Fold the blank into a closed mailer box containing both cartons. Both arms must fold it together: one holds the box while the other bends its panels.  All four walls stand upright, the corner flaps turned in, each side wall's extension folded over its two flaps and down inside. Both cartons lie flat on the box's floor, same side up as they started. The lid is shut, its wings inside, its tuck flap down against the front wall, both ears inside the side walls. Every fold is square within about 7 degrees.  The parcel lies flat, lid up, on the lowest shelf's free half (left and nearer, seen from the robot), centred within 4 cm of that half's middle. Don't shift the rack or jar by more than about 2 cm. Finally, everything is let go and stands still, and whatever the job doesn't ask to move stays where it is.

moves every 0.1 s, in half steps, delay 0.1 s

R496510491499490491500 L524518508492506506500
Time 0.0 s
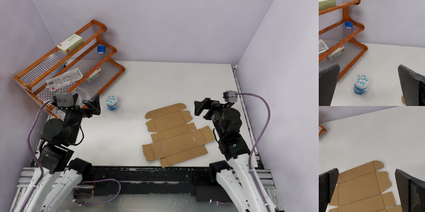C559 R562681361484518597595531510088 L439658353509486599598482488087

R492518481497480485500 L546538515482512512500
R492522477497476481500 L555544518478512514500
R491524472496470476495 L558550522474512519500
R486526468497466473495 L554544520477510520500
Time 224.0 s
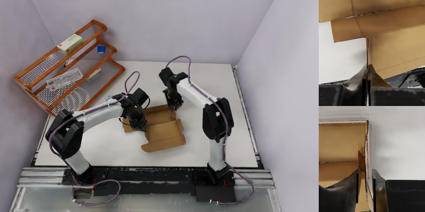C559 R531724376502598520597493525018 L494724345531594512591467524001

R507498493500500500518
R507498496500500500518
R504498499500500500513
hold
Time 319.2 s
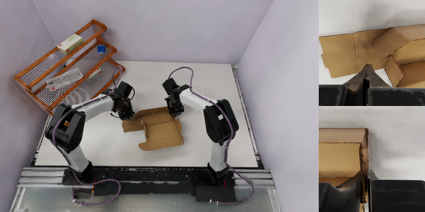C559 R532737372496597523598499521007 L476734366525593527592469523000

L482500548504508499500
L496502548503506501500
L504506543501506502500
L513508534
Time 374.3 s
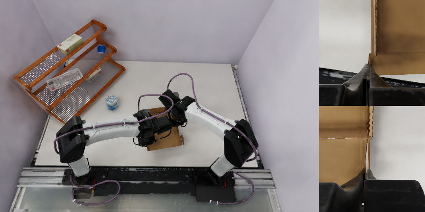C559 R534722353502594535597489523008 L496723329494594534598499520000

hold
hold
hold
R503500501500502500511
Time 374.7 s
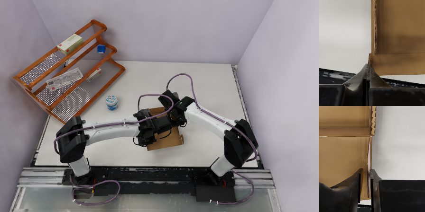C559 R533722352502594535597489524013 L496723329494594534598499520000

R503500501500502500511
R503500501500502500509 L501500497
L499502496
L499500496
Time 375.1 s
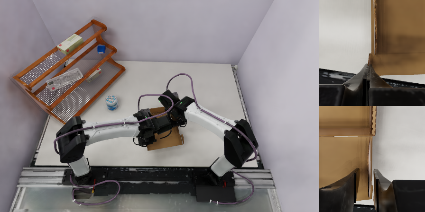C559 R533722352502594535597489524024 L496723329494594535598499520000

L499502496
R503486498
R505470497 L499502496
R507456496 L499500496
R507446496
R510444493
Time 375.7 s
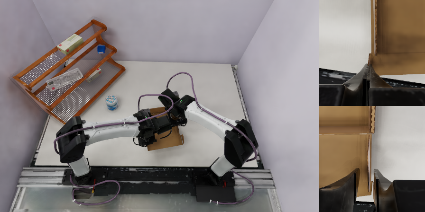C559 R533719352502594535596489524024 L497723329494594534598499520000

R511444491
R516458477501502504500
R520474465498502508500
R525488455498504511500
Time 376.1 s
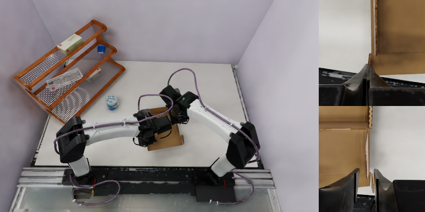C559 R534712351501593536597490524024 L497723329494594534598499520000

R527500446493504512500
R527510446491504511500
R521512452491504511500
R518514459492504510500
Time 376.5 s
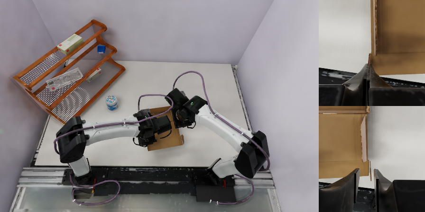C559 R537710345497593535597495523024 L497723329494594534598499520000

R514512471493502507500
R512510475494502506500
R512510478493502504500
R514512474493502504500
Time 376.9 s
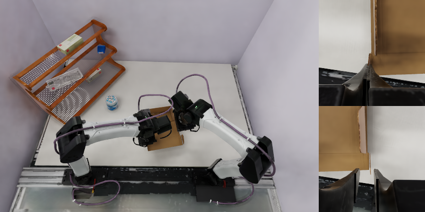C559 R539710341494594534598499522024 L497723329494594534598499520000

R514510474494504506500
R516512473494504506500
R512510478493504504500
R509510484495502503500
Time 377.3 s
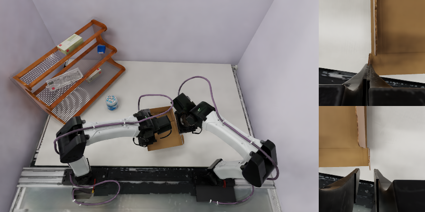C559 R540710339492594533598501521024 L497723329494594534598499520000

R507510488494502502500
R506512491
R506512491
R506512491
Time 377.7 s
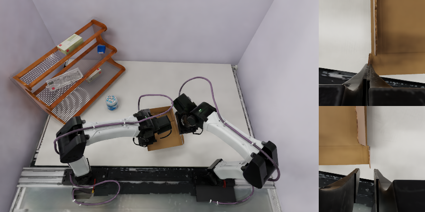C559 R540710338491594533598502521024 L497723329494594534598499520000

R506510494
R504504495
hold
hold
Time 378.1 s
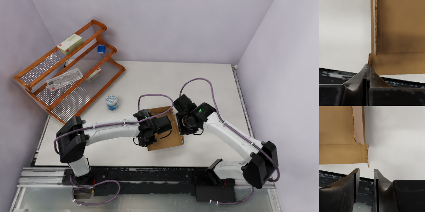C559 R541712337491595531598502520024 L497723329494594534598499520000

hold
hold
hold
R512502504499498506500
R523502506498498511500
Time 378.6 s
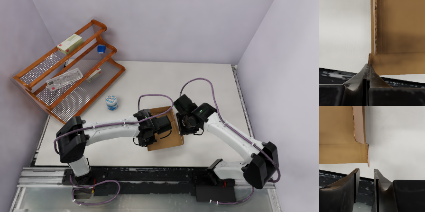C559 R541712337491595531598503520024 L497723328494594534598499520000

R533500510498496516500 L503500501499498513500
R525496512501492519500 L504500502496496522500
R512494511501488516500 L507500503496496527500
R499496510502486511500 L509502506494496535500
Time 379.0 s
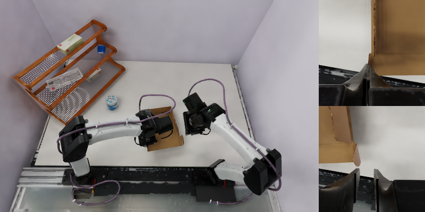C559 R547712337487595528598509515024 L497723328490594532598504520000

R489498509504486507500 L501502504493496540500
R488498508505486504500 L497500507495496539500
R489498509505490504500 L491500504497496535500
R491496511505492504500 L482498502498496533500
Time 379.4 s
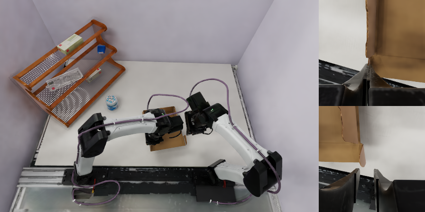C559 R548712337483595527598512517024 L500724329476593527596518521000

R491496511507492503500 L485494503498496530500
R492496510506494501500 L489496505501498523500
R496498508 L488498503502498518500
R498498504 L486498504503500512500
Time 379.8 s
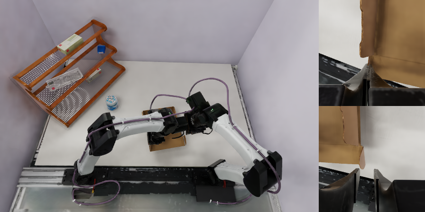C559 R547712338482594528597513520024 L500724328467591525593528522000

L489496505504500509500
L492498506506500498500
L492498506508502487500
L493498504509502477500
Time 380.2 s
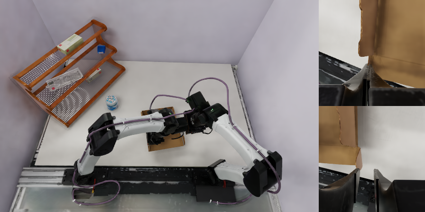C559 R547712339481594529597513521024 L498724328464590525593531522000

L495492503510504467500
L507484507510504465500
L514488507510504467500
L517496508507506471500
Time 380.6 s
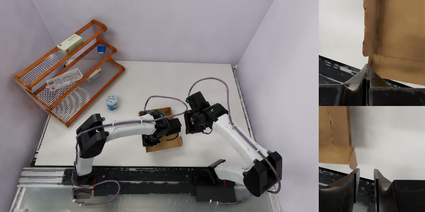C559 R547712339481594529597513521024 L496723327473592529595520523000

L514502507505506475500
L512500507503506476500
L513494508505506475500
L513494508503504479500
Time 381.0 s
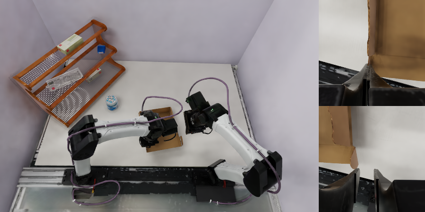C559 R547712339481594529597513521024 L496724327481593532597512522000

L514494507501504483500
L513496506498502487500
L511498505498502489500
L509498503498502489500
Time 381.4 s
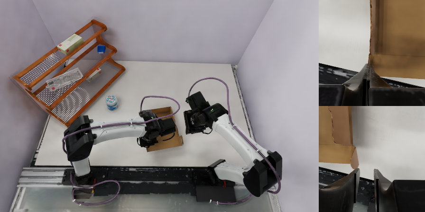C559 R547712339481594529597513521024 L496723328485593533597508522000

L507498503499502491500
L506496501498502494500
L504498499
hold
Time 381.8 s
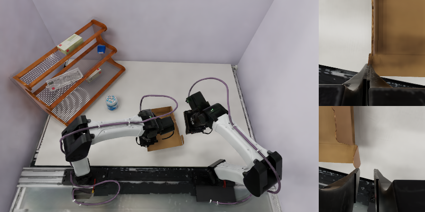C559 R547712339481594529597513521024 L497723328489594533598504521000

hold
hold
hold
hold
